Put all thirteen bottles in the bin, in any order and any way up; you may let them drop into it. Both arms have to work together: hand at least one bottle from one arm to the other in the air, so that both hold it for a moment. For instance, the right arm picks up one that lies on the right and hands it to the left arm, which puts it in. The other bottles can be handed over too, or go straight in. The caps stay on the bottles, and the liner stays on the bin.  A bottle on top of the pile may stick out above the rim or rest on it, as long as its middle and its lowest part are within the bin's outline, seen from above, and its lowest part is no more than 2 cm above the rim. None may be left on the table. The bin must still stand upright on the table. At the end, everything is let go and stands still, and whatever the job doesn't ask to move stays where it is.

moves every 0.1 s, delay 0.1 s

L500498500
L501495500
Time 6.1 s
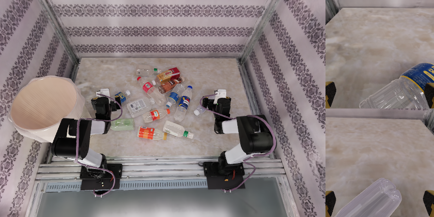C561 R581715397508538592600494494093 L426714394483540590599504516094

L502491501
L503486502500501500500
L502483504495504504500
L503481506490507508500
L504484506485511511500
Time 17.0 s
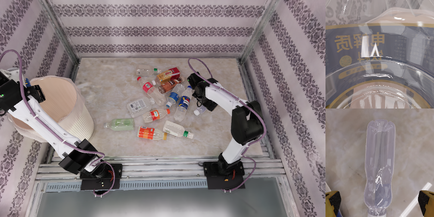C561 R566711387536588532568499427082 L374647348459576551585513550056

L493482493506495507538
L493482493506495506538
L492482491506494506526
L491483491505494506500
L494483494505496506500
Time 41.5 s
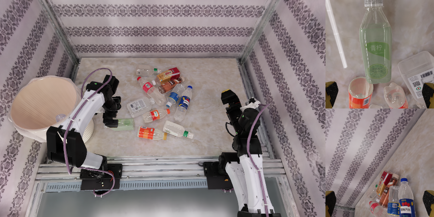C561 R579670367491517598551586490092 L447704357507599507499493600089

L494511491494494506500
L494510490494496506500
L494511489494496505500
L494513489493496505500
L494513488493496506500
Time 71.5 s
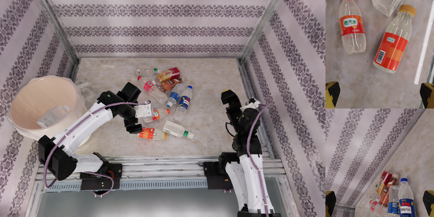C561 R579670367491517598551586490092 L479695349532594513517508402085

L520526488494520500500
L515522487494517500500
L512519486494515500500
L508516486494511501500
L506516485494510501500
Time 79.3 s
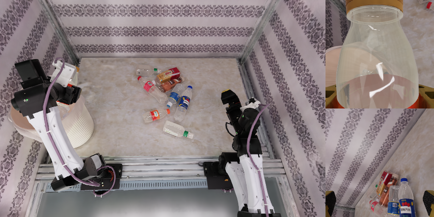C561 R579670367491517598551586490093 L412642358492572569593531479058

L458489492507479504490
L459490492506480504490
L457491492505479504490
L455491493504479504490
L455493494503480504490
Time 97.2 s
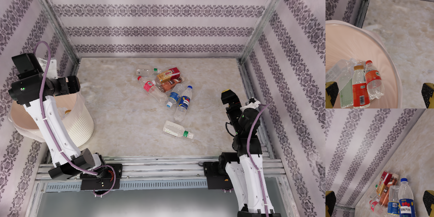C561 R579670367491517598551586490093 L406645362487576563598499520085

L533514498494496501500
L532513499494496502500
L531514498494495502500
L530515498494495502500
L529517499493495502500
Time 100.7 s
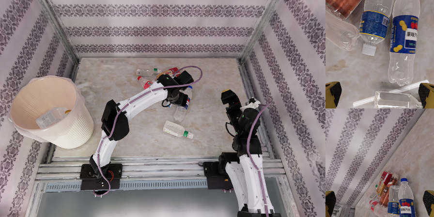C561 R579670367491517598551586490093 L520699381512592536596498472082

L518524496496503505500
L511523494496503506500
L507521493496503506500
L505522493496503507500
L504522493497503507500
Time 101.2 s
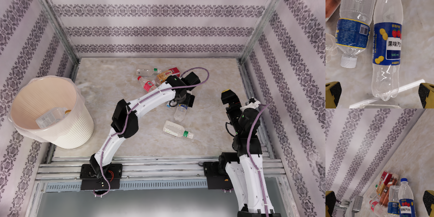C561 R579670367491517598551586490093 L528703383515593534595496469082

L502521492497502508500
L499519491497502508500
L500517492497502507500
L499518492497502507500
L499520492497501507500
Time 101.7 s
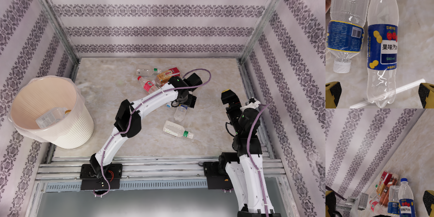C561 R579670367491517598551586490093 L531706384516593534594496467082

L499521492497501508500
L498519492497501507500
L497516492498501507500
L495514491498501507500
L495514491498501507500
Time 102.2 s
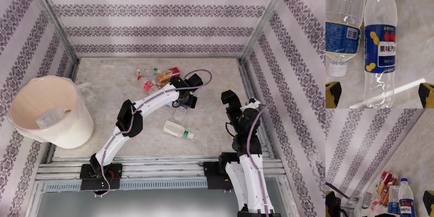C561 R579670367491517598551586490093 L532708384516593533594496466082

L495514491498501507500
L495514491498501507500
L495513491497501507500
L493512493497500506500
L493508497498500505500
L494501500500499503500
L495498501
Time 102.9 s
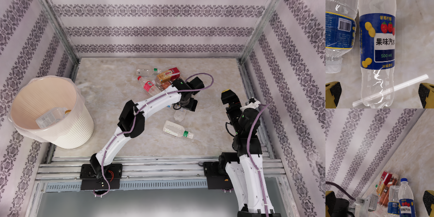C561 R579670367491517598551586490093 L533712382513595530594499465082

L497498502
L498497502
L499497502
L500497502
L500497502
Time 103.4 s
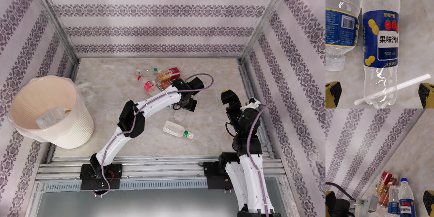C561 R579670367491517598551586490093 L531712382511595530594500465082

L501498501
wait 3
L500504499500500499493
L499509498500500499493
L497521495
L498526495
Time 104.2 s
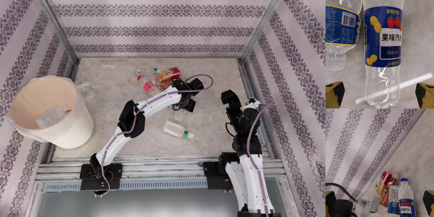C561 R579670367491517598551586490093 L530715381508596529594503465075

L504525501503500495500
L511520507505500492500
L516514511506500490500
L515515512506500491500
L512514510504500493500
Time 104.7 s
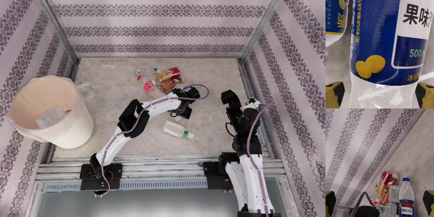C561 R579670367491517598551586490093 L528730380505596527594504465075

L509514508503500495500
L507511506502500496460
L504511504501500497460
L501512502500500498475
L501512502500500499478
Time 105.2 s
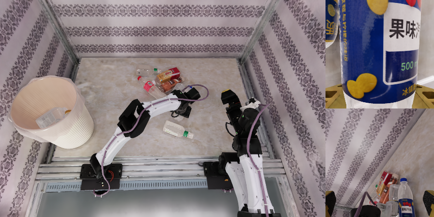C561 R579670367491517598551586490093 L531731382510595530594501465054

L501512501500500499479
L501512501500500499479
L500492501
L500471500
L497448499501498500490
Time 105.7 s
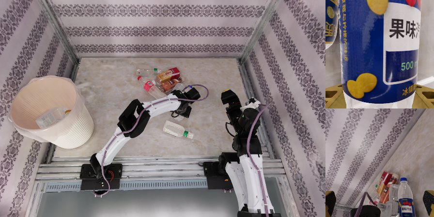C561 R579670367491517598551586490093 L531731382510595530594501465053

L494426498503496500490
L474423492505492501490
L454424487506489502490
L456442486504491503490
L450444487506490502490
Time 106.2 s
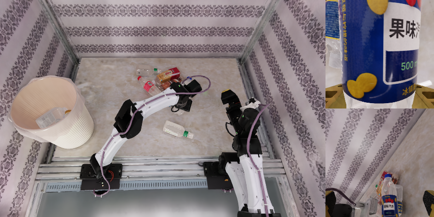C561 R579670367491517598551586490093 L527712382509593535595502470053

L444449487507489501490
L432451484508487502490
L430442487511486500490
L449450494510489498490
L448453492509489499490
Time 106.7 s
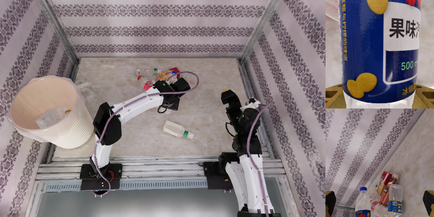C561 R579670367491517598551586490093 L508696375503590543598505481053

L443458490508489501490
L431455485508487502490
L425447484510486501490
L443457488508489501490
L443461486508489502490
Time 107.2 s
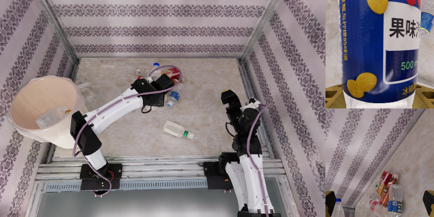C561 R579670367491517598551586490093 L489681372498585552600505494053

L440464485507489503490
L429460482507487504490
L422452480509486503490
L441463483507490503490
L442465482506490503490
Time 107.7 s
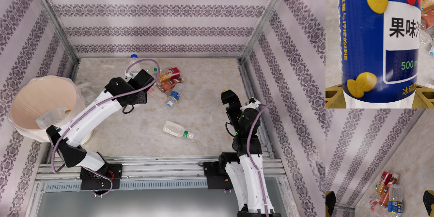C561 R579670367491517598551586490093 L469667368491580559600505508053

L440465482506490504490
L430456480508488503490
L425447477511488502490
L445457479509493502490
L446460478508493503490
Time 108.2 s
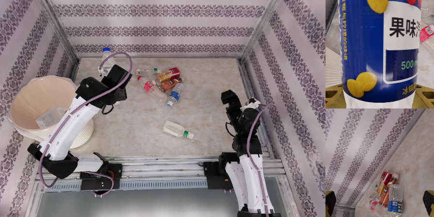C561 R579670367491517598551586490093 L450657364482576562597505522053

L444462479506493504490
L442462480506492504490
L447463476507494502490
L458469475506498501490
L461478477505500501490
